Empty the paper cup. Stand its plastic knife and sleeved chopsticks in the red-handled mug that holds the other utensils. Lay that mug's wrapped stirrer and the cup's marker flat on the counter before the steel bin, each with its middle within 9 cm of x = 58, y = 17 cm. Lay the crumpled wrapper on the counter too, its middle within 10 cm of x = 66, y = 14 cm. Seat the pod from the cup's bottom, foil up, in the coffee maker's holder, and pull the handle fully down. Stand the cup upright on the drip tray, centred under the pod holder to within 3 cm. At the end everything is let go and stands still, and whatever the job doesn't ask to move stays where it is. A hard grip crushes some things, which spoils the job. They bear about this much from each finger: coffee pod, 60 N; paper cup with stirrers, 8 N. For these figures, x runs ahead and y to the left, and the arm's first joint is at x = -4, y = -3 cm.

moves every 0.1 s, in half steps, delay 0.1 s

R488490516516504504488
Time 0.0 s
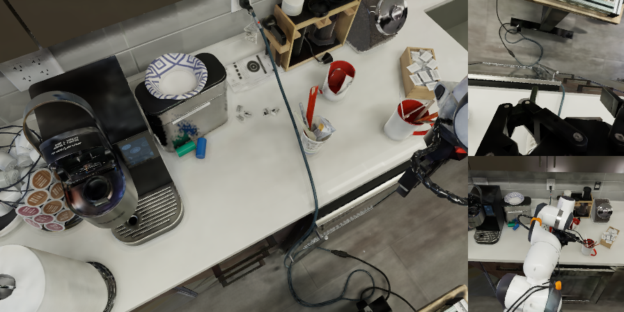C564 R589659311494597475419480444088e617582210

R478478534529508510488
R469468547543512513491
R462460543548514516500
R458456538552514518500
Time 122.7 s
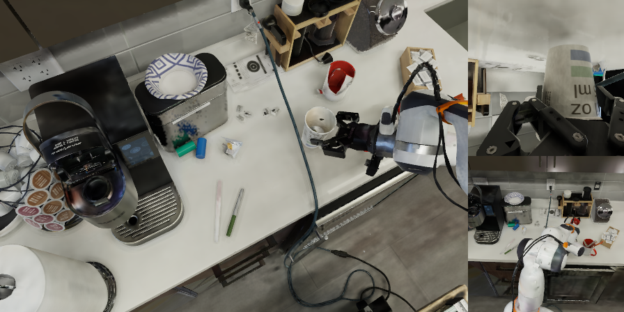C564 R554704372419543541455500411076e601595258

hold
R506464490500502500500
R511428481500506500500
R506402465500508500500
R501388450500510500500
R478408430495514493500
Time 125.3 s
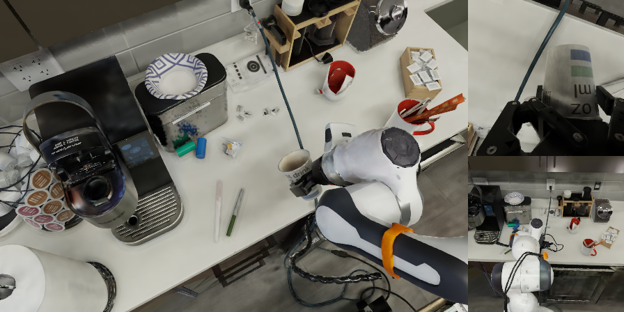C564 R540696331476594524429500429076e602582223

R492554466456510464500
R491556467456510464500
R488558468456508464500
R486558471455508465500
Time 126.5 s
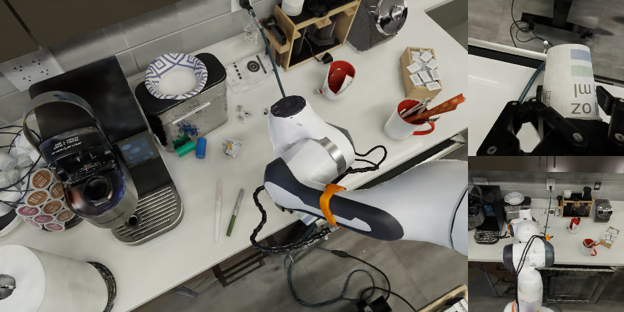C564 R541710318523594476423502436076e591591249

R480530511466500478500
R481528510468500479500
R482524508477500484500
R485520505483500490500
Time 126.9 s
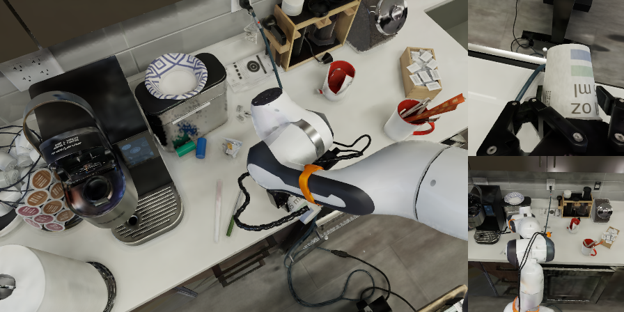C564 R540713319532588464423501436076e586599259

R488514500488500493500
R492508498490500494500
R494506494491500495500
R494508494491500495500
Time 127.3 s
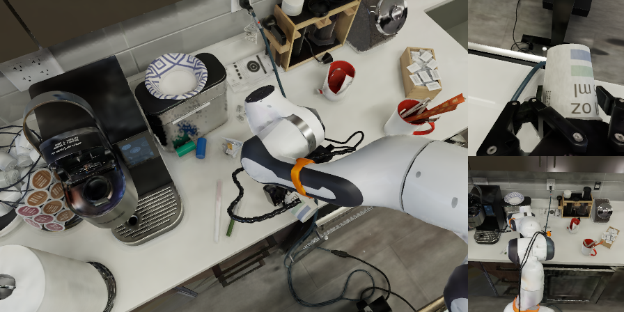C564 R539714320533586461423501436076e584603263

R494510494493500496500
R495510497494500499500
R497508498
hold
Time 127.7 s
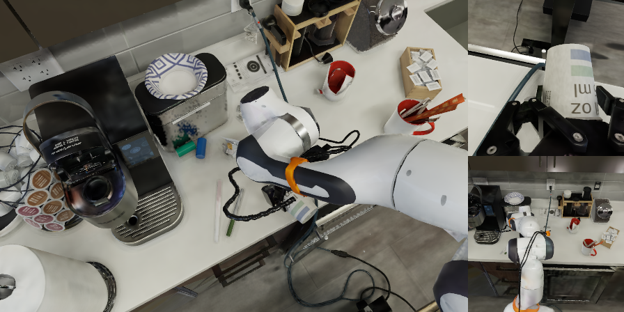C564 R538715320536584459423501436076e582605264

hold
R499496497
R498494496
R499496495
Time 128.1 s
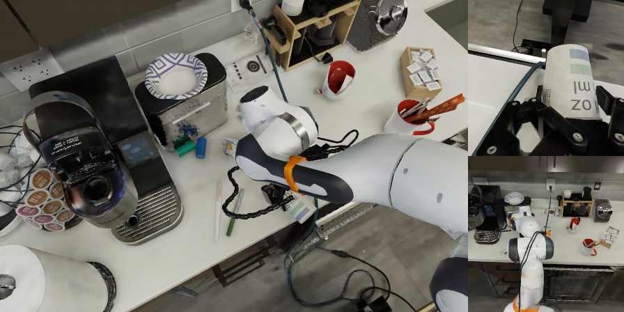C564 R538716320536584458423501436076e582606265

R499496495
R500496496
R500496496
R502496497
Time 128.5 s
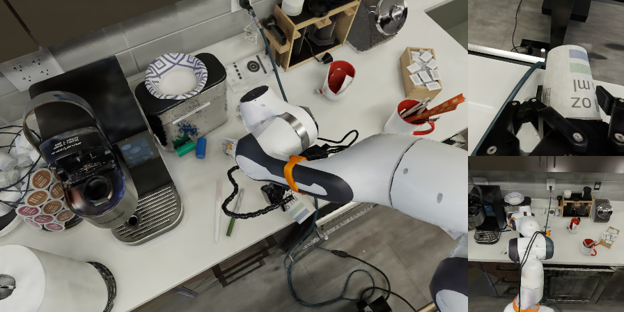C564 R538716320535584458423501437076e582606265

R502496497
R504496498
R504496498
R504498498
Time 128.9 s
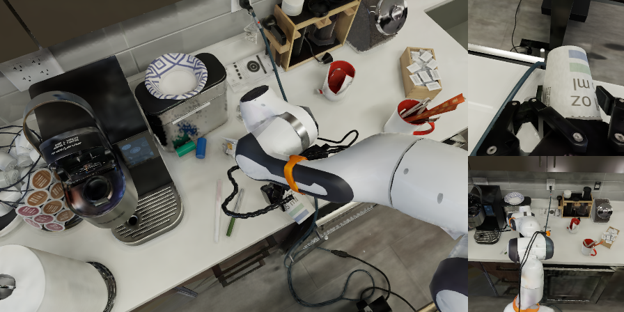C564 R538715320535584458423500436076e582605265

R504500498
R504502498
R504502498
hold
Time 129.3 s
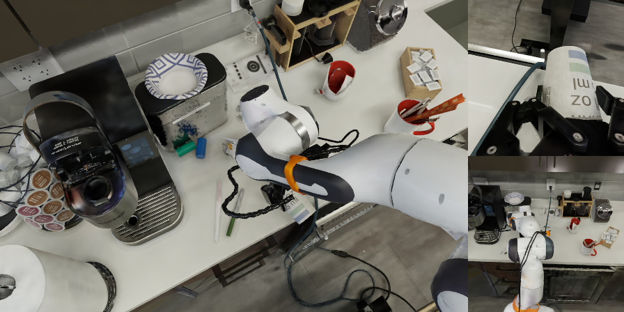C564 R538715320535584458423500436076e582605265

hold
hold
hold
hold
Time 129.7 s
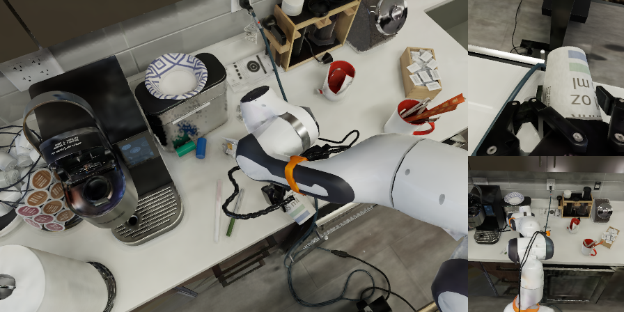C564 R538715319535583458423500436076e582605265

hold
hold
hold
hold
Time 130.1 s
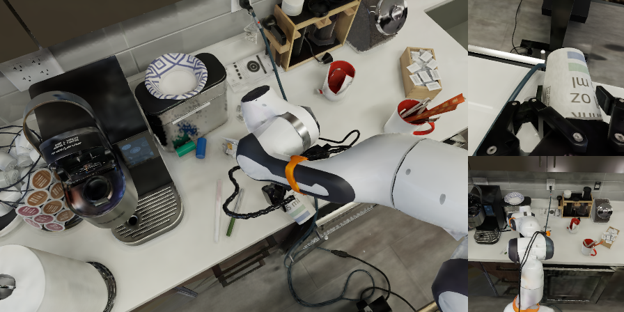C564 R538715319535583458423500436076e582605265

hold
hold
R490502510
R483500518
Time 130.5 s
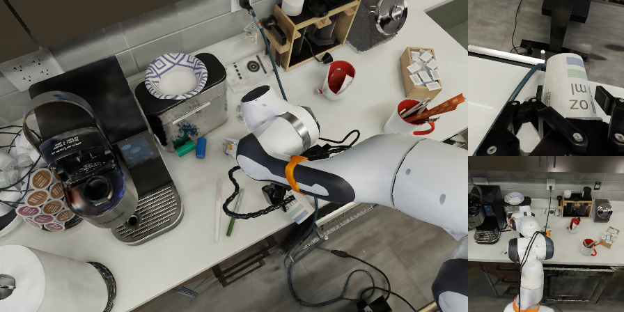C564 R538715319535583458423500436076e582605265

R482500520
R479504525
R476508526502500501500
R477510524
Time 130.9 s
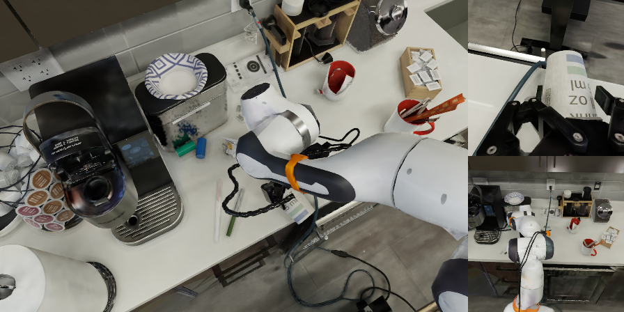C564 R537714321534584459423500436076e582605265

R479516520507500504500
R480518519511500509500
R483522513515500511500
R490520506516500512500
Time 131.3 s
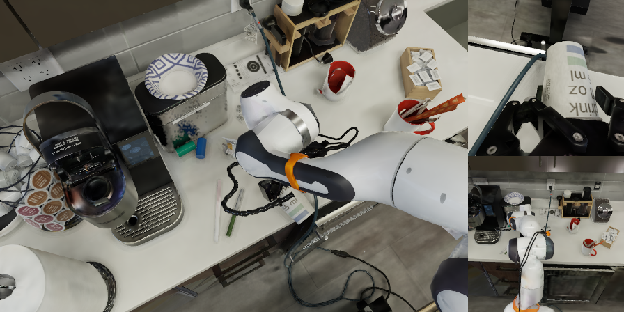C564 R535715323532587461423500436076e582605265

R496520502517500514500
R499522502519500515500
R500524500519500515500
R501526498521500516500
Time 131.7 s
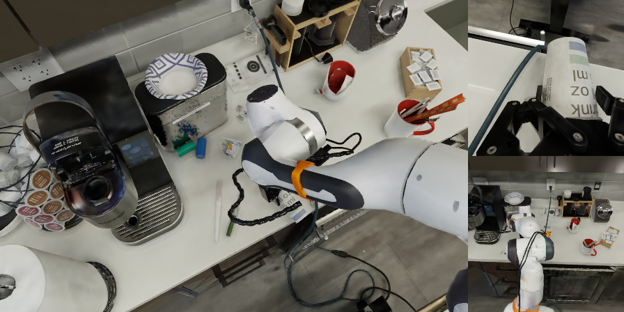C564 R534716324527591468423500436076e584602262

R501524498515500511500
R502522497509500508500
R502522497
R502520497
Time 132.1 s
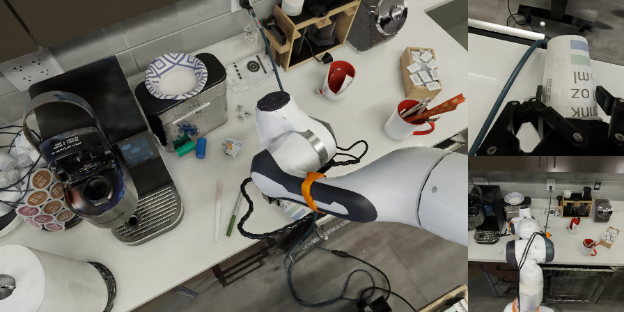C564 R534716325521595476423501437076e587597257

R502520497
R502520497
R502520497
R502520497
R502520497498500499512
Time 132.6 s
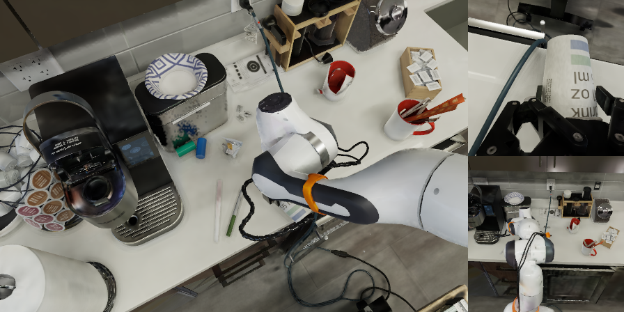C564 R534716325520595477423501437076e587597256

R502520497498500499512
R502518497498500499510
R498512503
R494506506
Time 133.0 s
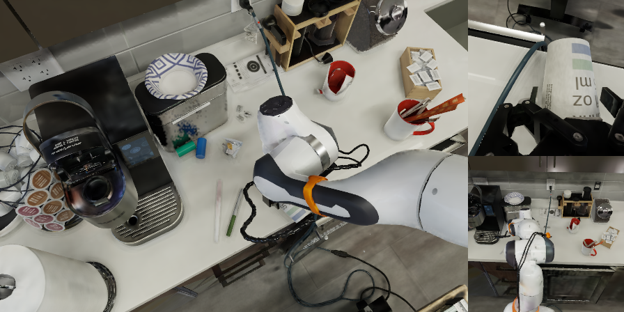C564 R535718323521595476423501437088e587597256

R493502508
R493498508
R494498506
R494496506
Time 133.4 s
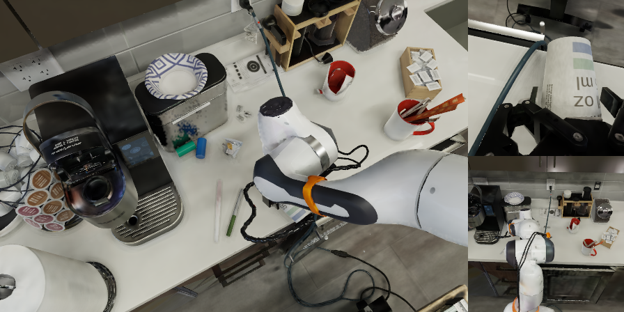C564 R535719324520595476423500437088e587597257

R495498504
hold
R505502496
R510504490
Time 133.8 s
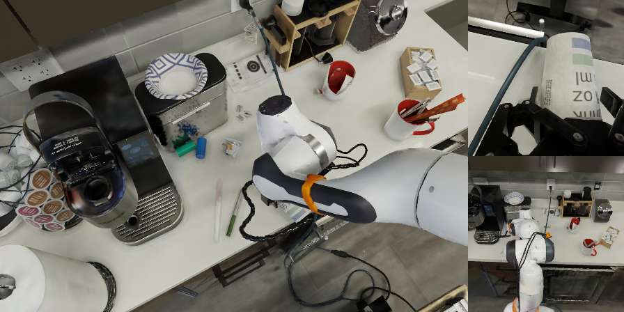C564 R534719324520595476423500437088e587597257

R513504489
R516506484
R520506481
R521506480
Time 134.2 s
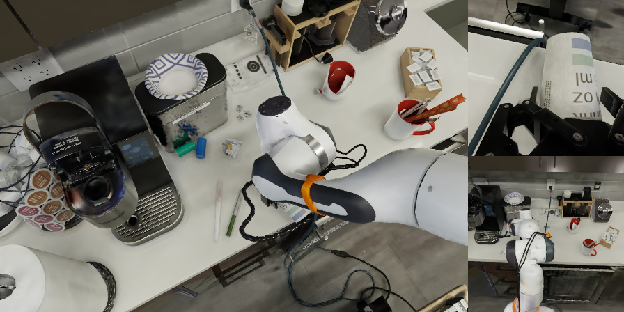C564 R534720324520595476423500437088e587598258

R519504483
R516500488
R512498491
R512496491
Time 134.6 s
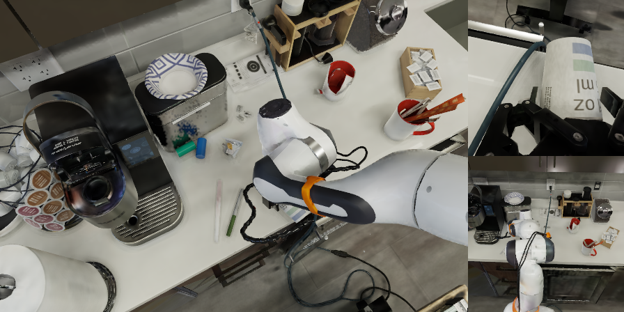C564 R535721323521595475423500437088e587598257

R512496491
R509494492
R507492495
R504494498
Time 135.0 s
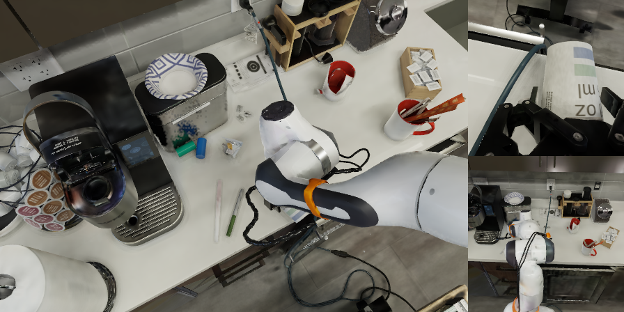C564 R536721322520595475423500437088e587597256

hold
hold
R499504502
R498504503
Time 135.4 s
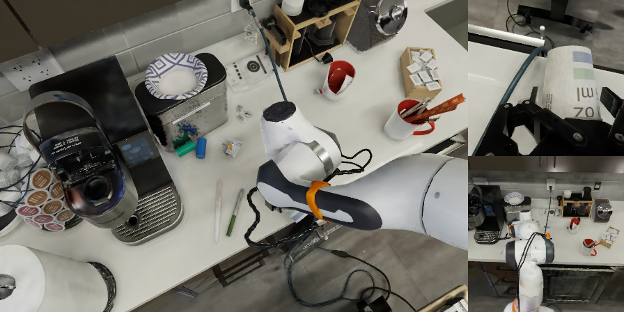C564 R537720321521595476423501437088e588596255

R498504503
R498502503
R498502503
R498502503
R498502503
R498502503
R498502503
R498502503
R498502503
R498502503
R498502503
R498502503
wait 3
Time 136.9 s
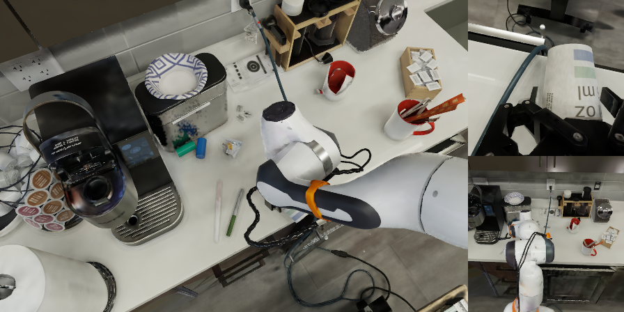C564 R536720322520595476423501437088e588596256

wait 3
R503500499507502488500
R503502502514504476500
R499502497513506477500
R495502493510506483500
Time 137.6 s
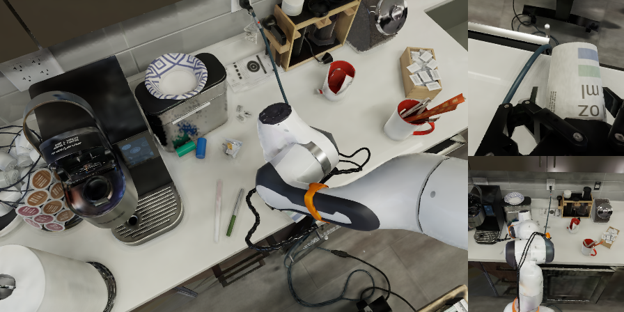C564 R537721323525595480423507436088e587597256

R497500494504506489500
R504498498502504492500
R505496499500504496500
R504496498500504496500
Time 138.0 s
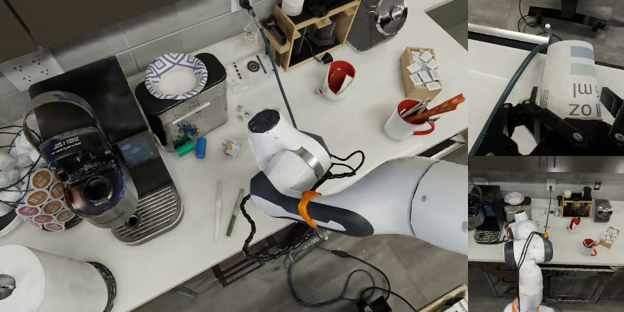C564 R536721322529594482423511437088e586597256

R502496497
R499498495
R498500496
hold
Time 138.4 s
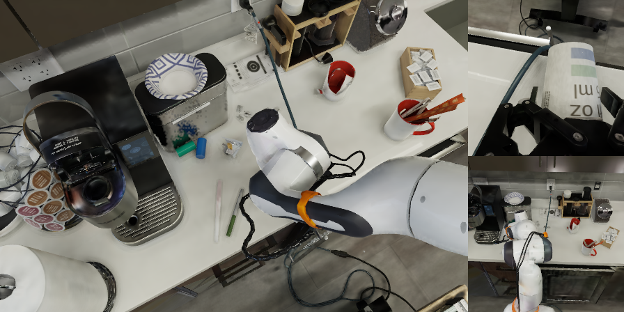C564 R537721322530594482423513438088e585597256

hold
hold
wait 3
R500500500500500500488
R500500500500500500488
